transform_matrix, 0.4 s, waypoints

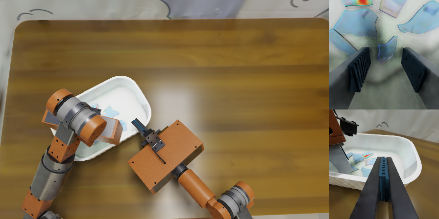R 410 95 77, 74 59 -34, 63 -78 0, 0. L 396 210 33, -1 0 -100, -26 -96 0, 41. Camera 254 55 768, 27 -4 -96, -4 -100 3
right matrix: 0.261 0.625 0.735 0.410 0.210 -0.780 0.589 0.095 0.942 0.001 -0.335 0.077; gripper: 0.000
left matrix: 0.964 -0.264 -0.006 0.396 -0.264 -0.964 0.002 0.210 -0.007 0.000 -1.000 0.033; gripper: 0.041

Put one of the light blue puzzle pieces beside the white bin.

right matrix: 0.261 0.625 0.735 0.410 0.211 -0.780 0.589 0.095 0.942 0.001 -0.335 0.076
left matrix: 0.963 -0.270 0.002 0.396 -0.270 -0.963 0.004 0.210 0.001 -0.004 -1.000 0.027; gripper: 0.040
